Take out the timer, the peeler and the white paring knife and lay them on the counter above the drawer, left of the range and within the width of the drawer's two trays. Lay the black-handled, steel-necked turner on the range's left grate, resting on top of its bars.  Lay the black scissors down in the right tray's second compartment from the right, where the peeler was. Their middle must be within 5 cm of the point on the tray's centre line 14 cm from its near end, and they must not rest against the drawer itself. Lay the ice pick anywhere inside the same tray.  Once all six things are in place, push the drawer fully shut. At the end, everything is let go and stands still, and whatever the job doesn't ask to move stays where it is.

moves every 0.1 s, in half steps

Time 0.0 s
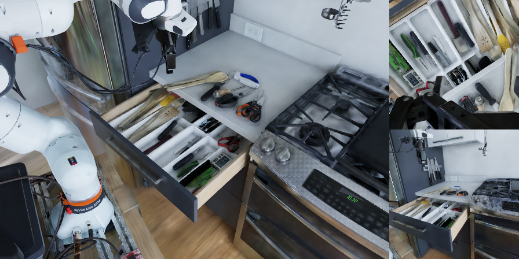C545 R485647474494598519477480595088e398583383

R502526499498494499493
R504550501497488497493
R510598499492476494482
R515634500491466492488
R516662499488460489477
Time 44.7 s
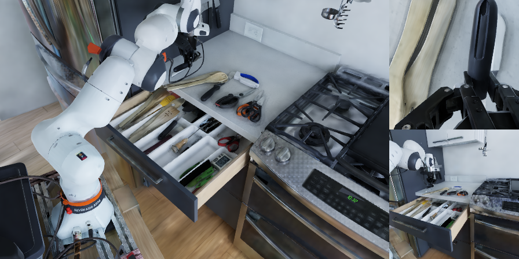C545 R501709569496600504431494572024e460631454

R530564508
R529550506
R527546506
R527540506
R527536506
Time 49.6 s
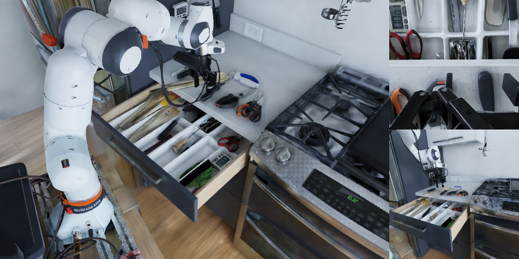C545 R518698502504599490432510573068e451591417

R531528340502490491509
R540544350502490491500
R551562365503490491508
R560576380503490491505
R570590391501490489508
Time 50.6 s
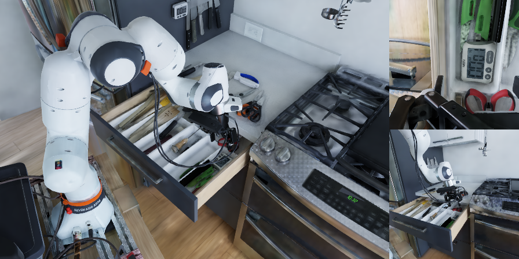C545 R536731453513598482431522569086e456591408

R522608525508496498500e572554532
R517580537508496498500
R520542540507496496500
R525516541507496494500
R526504536507496494500
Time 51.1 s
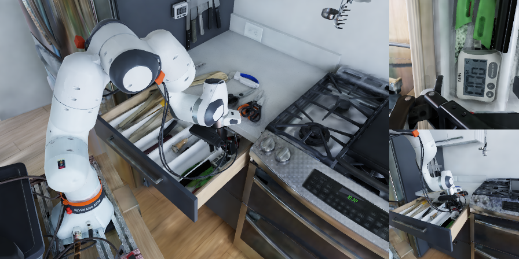C545 R535744452511598483431520569086e464597411

R523500535507496494500
R522500533507496494500
R520502532507496496500
R516504526505496496500
R512506517
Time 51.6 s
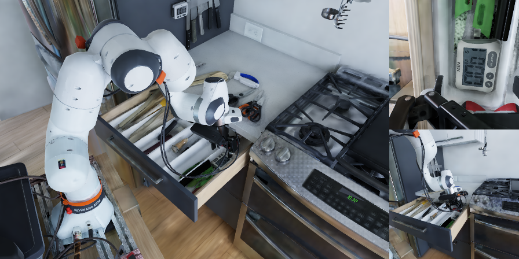C545 R538743455514598485430520569086e465598412

R507506510
R503502503
hold
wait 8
R498512499
R498524501
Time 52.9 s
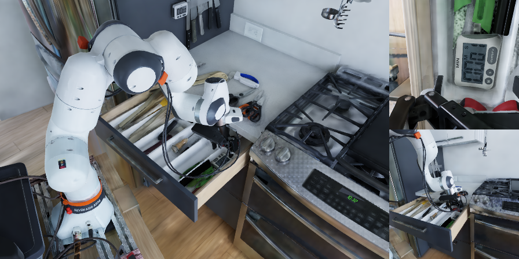C545 R539744456514598486430520568086e466599412

R498538501
R497552503
R497556503
R499554504
R504540505
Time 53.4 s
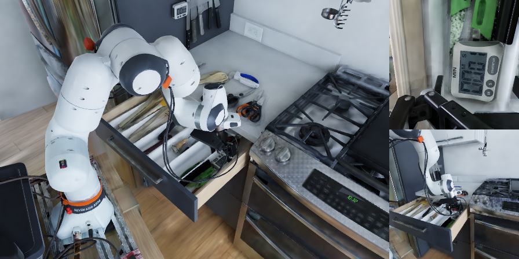C545 R537751455514598486429520568086e469602414

R508534506
R509528508
R509524508
R506522507502502501500
R506520507503502503500
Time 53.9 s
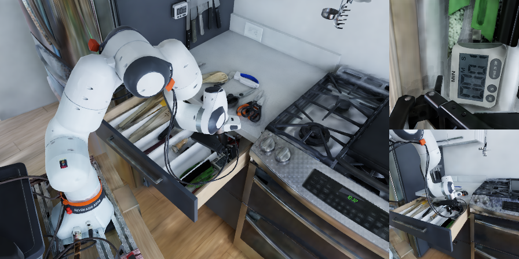C545 R538754455514598486429520568086e471604414

R506520507506502505500
R506518507506502507500
R504520505509502508500
R504522505509502510500
R502522506512502511500
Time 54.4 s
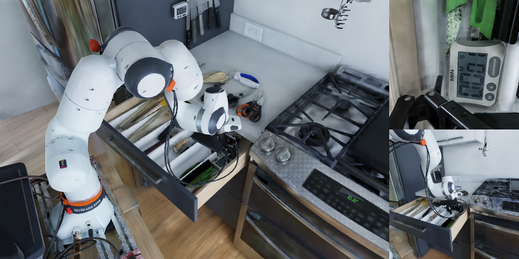C545 R538754456513598488430518569086e471604414

R499524504512500513500
R499526504513500515500
R499528502513498515500
R500528500510498512500
R504524499507498510500
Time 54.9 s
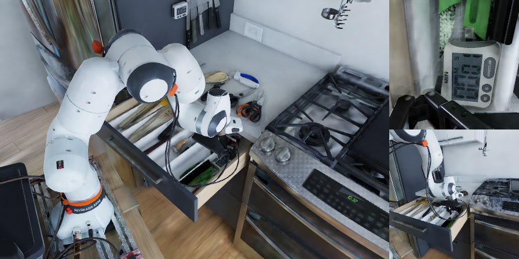C545 R537755457509599492429512570086e473605412

R506518498504500507500
R508512500504500505500
R508510500504500505500
R508508498
R508506498
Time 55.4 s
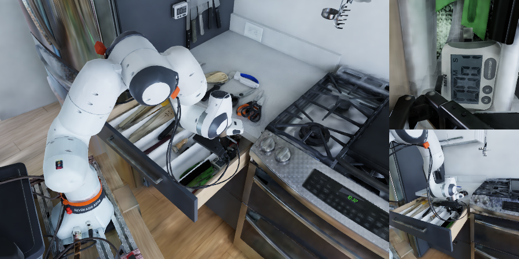C545 R537757458506600494429509570086e475606411

R507504494
R507502494
R506500492
R506500492
R506500492
R506500492
R506500492
R506500492
R506502492501500504500
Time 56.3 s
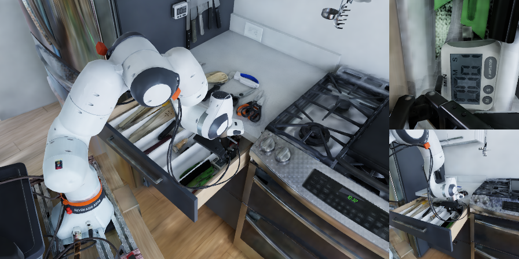C545 R537758458505600495429508570086e476607410

R504504493506500507500
R504506493507500508500
R502506493507500508500
R502506493506500507500
R500506494504500507500
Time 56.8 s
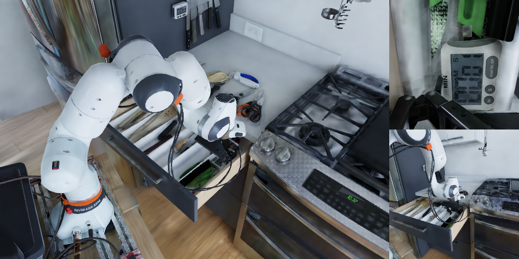C545 R536758459501600500429501570086e477608407

R496504495501496504500
R493504496499492502500
R491504497499492502500
R487504500498492501500
R482504503496492501500
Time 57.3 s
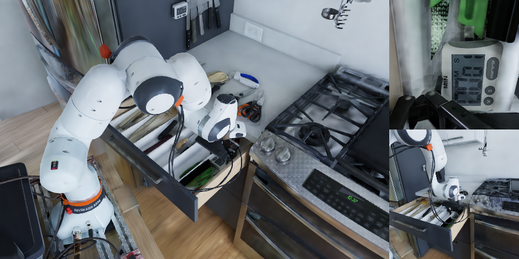C545 R536758460500600502428499569086e478608406

R480504504496492501500
R480504504496492501500
R482504503496494501500
R482504503496494501500
R482504503496494501500
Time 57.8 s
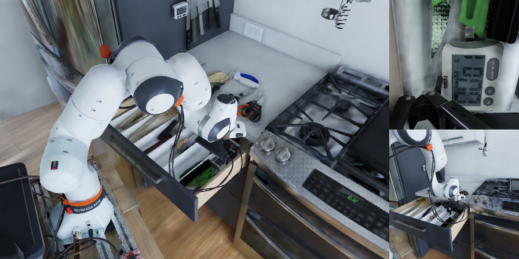C545 R536758460500600502427499568086e478608406

R482504503496494501500
R482504503
R482502503
R482502503
R483502505
